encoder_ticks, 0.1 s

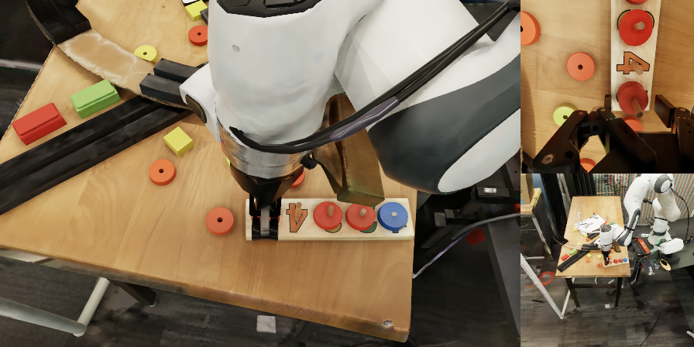R joints 15 22 4 -129 -4 152 22, 515 180 40, 0 0 -100, 0 100 0, 52. Camera 519 388 544, 0 -46 -89, -100 -1 0
2220,2299,2091,585,2005,3773,2302,52

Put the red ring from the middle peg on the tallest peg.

2221,2293,2092,581,2006,3771,2302,54
